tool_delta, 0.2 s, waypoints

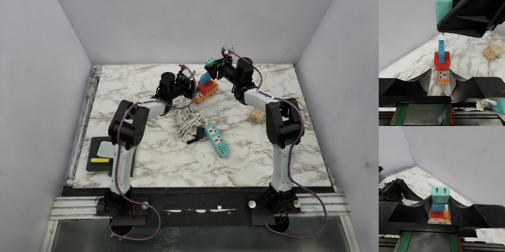R 98 753 750, -66 1 75, 75 -2 66, 41. L 30 840 703, 73 17 66, 67 -2 -74, 46. Camera 960, 0 87 49, 100 0 0

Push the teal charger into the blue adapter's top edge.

R502491504502502503459 L501499499501500500499
